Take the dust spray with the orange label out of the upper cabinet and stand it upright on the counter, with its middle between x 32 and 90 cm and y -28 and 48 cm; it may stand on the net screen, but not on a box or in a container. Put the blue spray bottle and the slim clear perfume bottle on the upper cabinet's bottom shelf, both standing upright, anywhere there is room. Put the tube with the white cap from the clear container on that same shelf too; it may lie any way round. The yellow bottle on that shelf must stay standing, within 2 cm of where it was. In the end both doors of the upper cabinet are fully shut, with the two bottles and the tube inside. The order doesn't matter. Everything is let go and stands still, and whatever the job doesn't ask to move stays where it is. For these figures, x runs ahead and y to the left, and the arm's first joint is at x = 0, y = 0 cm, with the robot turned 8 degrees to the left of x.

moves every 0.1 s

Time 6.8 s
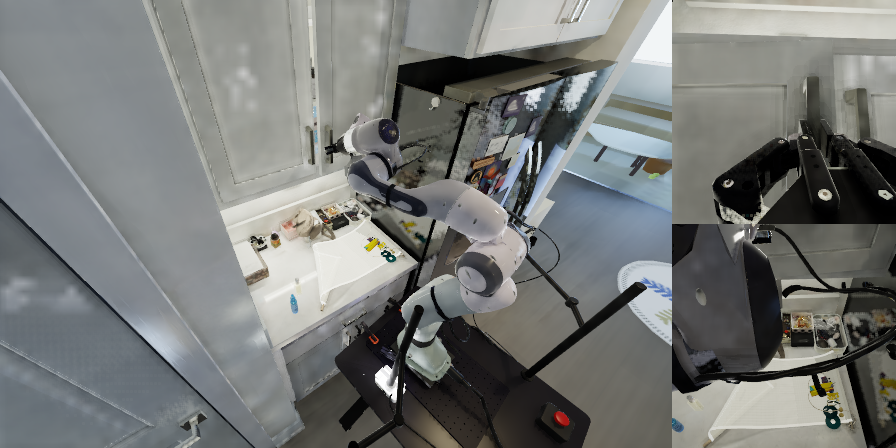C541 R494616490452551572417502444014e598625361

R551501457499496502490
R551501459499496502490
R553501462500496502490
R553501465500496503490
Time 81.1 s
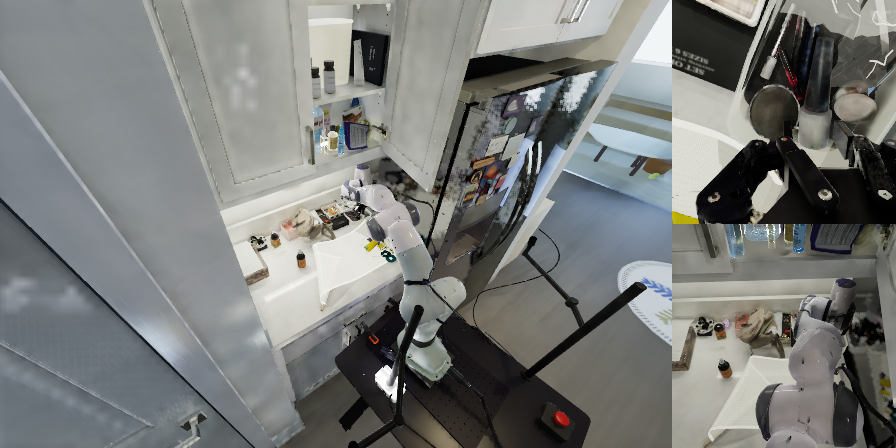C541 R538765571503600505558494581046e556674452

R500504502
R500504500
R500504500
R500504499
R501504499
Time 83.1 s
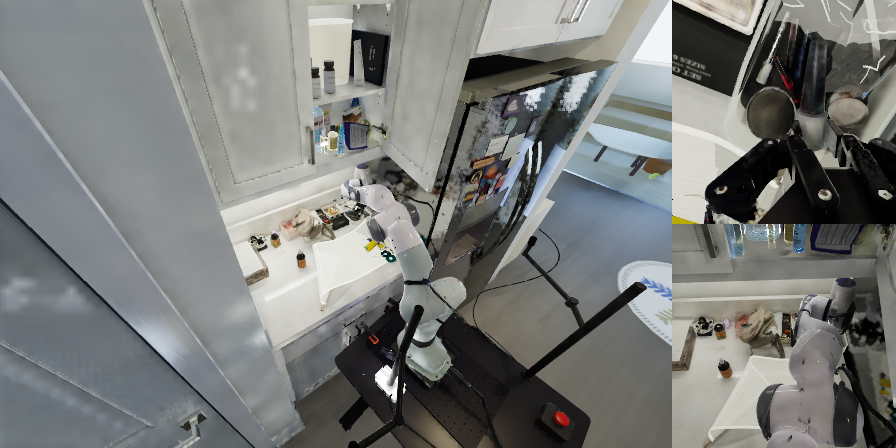C541 R537764573503600507557493582029e556674452

R497454488
R498448485
R501456484497501499490
R503467485497502498490
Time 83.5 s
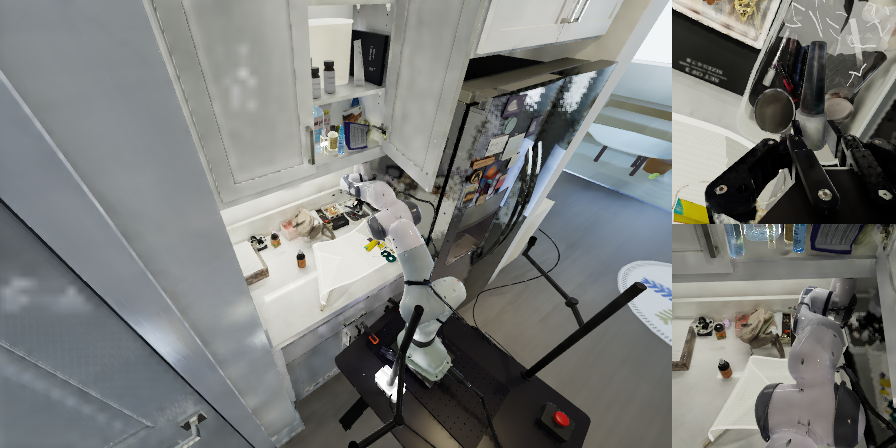C541 R535755573501600508557493582029e556671451

R505479486497502498490
R505486486497502497490
R506488487497502497490
R505487487497502497490
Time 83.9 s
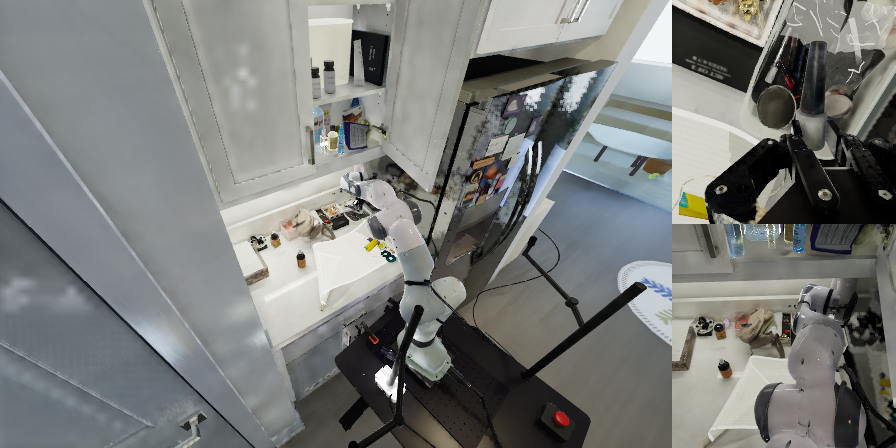C541 R535753572501600507557494582029e556670451

R505487489498502497490
R503489491
R502493493
R502498495
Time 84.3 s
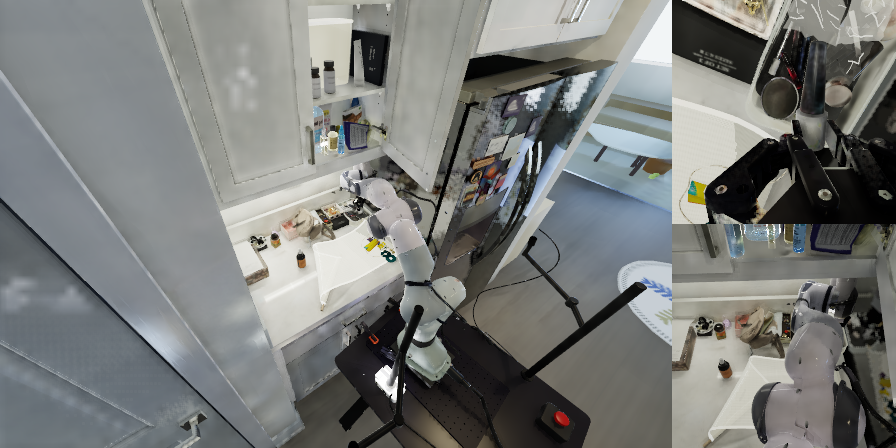C541 R536749570504600505558493581029e556668449

R502502497
R501503499
R500502501
R499501503
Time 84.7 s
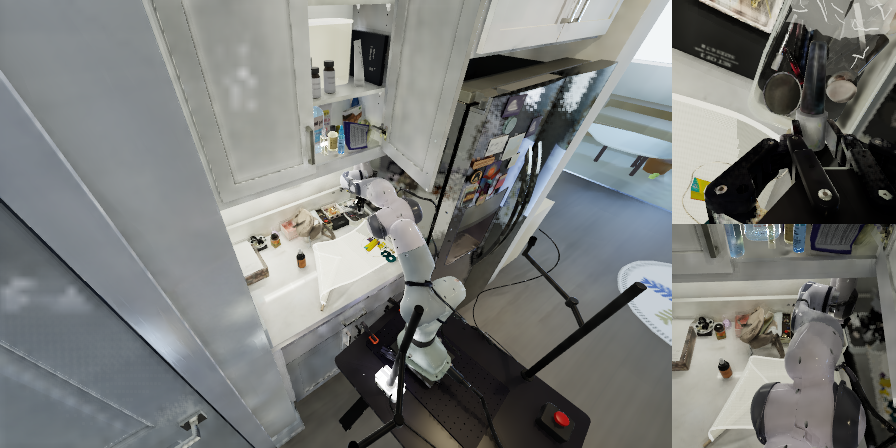C541 R536750569504600504558494581029e556667449

R499500503
R499500504
R499500504
R499500504
R499500504
R499500504
R499500503
R499500502
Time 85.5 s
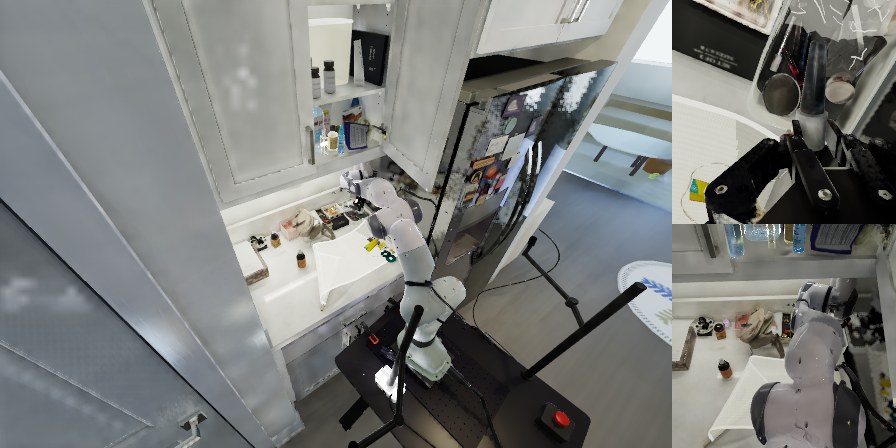C541 R536750569504600505558494581029e555667449

hold
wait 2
R498503499505493498490
R496505496510488495490
R494507488514482493490
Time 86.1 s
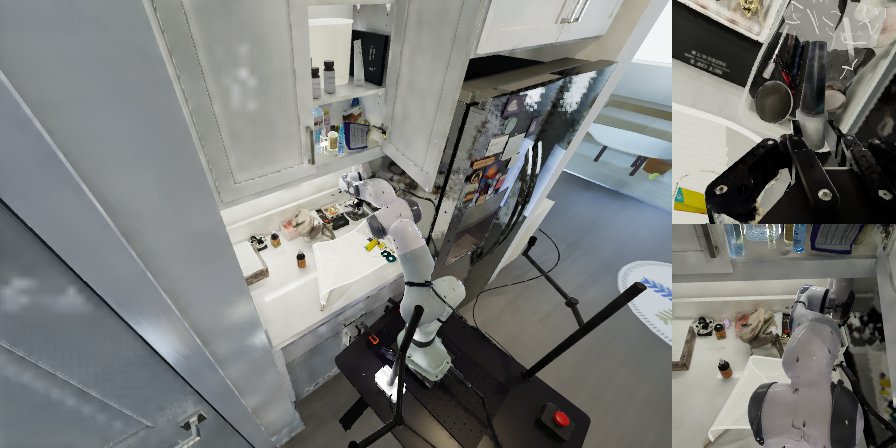C541 R535751572506599513553486583029e554665447

R494506478514480492490
R496501468514478493490
R499497462513477494490
R502492455512476495490
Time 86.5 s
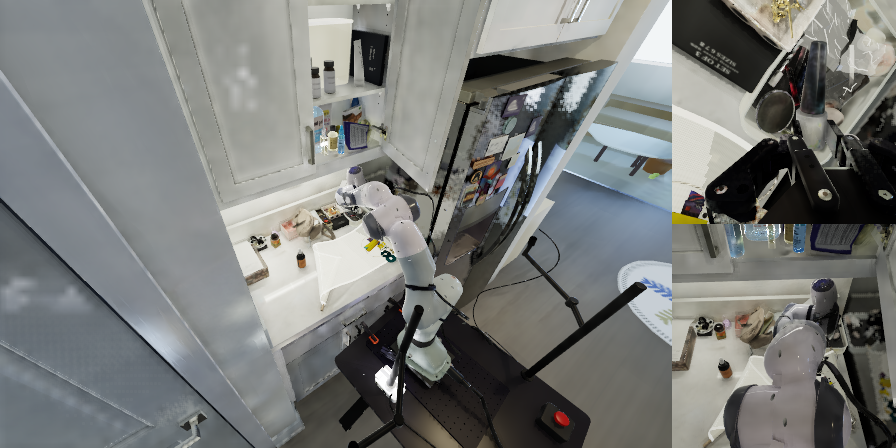C541 R531752570510594532533466588029e550655438

R502488450511476496490
R501480441510475498490
R499473434508474500490
R498463425505474503490
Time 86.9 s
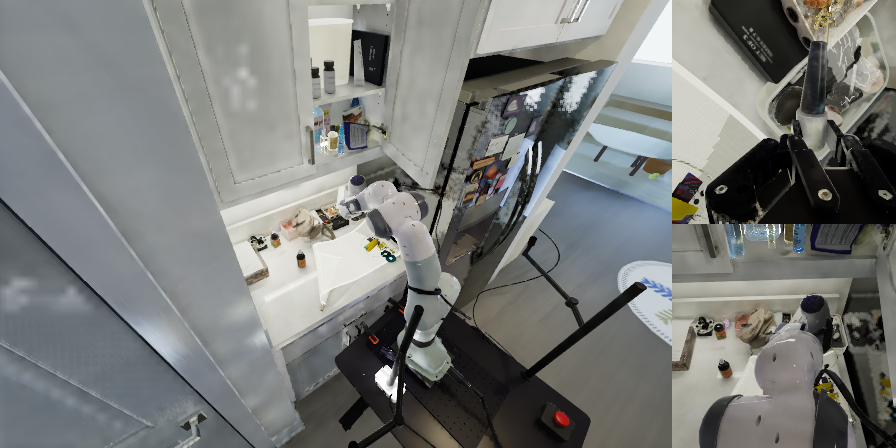C541 R528747560503589546510454588029e553643427

R498456419502474505490
R501465434500481504490
R500461433498483506490
R499457433497483506490
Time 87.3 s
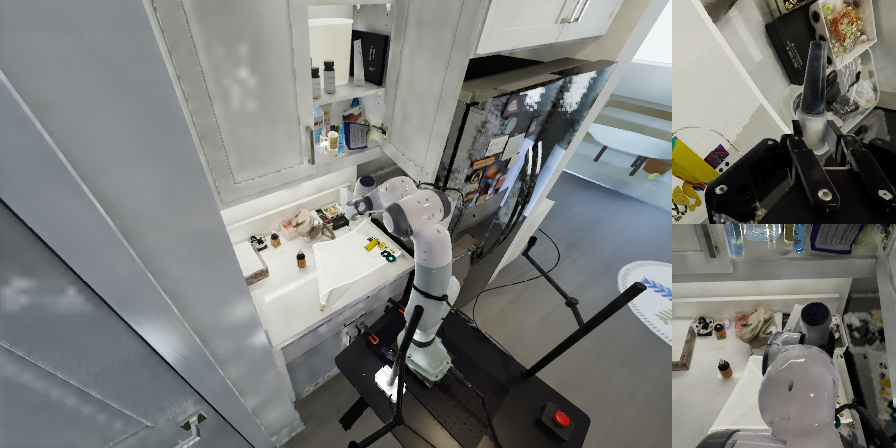C541 R527735544491588547495453588029e565631414

R496450433497482507490
R496443431497482508490
R496437433497483507490
R496433435498484506490
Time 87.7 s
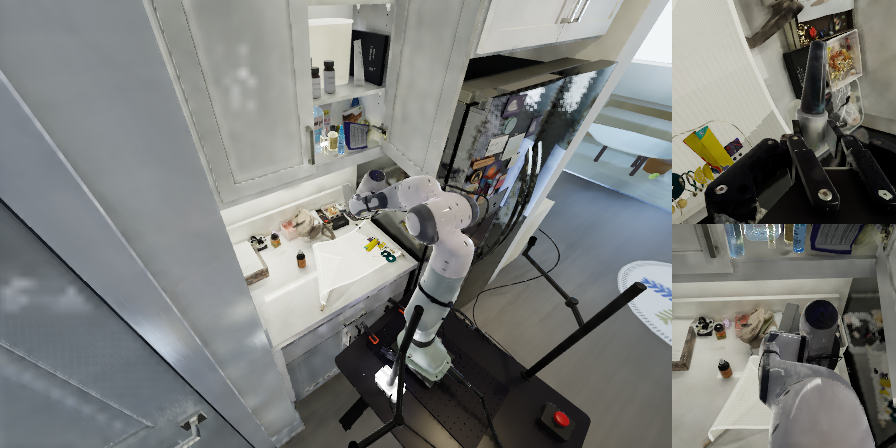C541 R523718529478587545484452586029e578624399

R495430441499486505490
R495430446500487504490
R496430454502488502490
R497430460504489501490
